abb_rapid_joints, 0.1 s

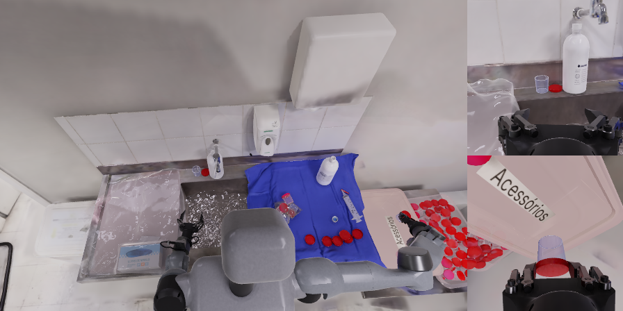R joints 7 -2 -98 45 -52 7 26, 330 -909 370, 64 -33 -70, 58 80 15, 52. L joints 99 -74 -34 -130 -11 18 3, 407 210 453, 94 -16 -29, -17 -99 0, 89. Camera -118 7 1710, 56 -2 -83, -7 -100 -2
T_ROB_R: MoveAbsJ [7.4,-1.9,-98.5,45.2,-52.4,6.8,25.9], vmax, fine, tool0;
T_ROB_R: g_MoveTo 51.8;
T_ROB_L: MoveAbsJ [99.1,-73.5,-34.1,-129.6,-11.3,17.9,2.5], vmax, fine, tool0;
T_ROB_L: g_MoveTo 89.4;

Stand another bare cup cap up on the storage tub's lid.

T_ROB_R: MoveAbsJ [-4.5,7.7,-107.7,38.2,-36.7,-4.9,29.6], vmax, fine, tool0;
T_ROB_R: g_MoveTo 49.4;
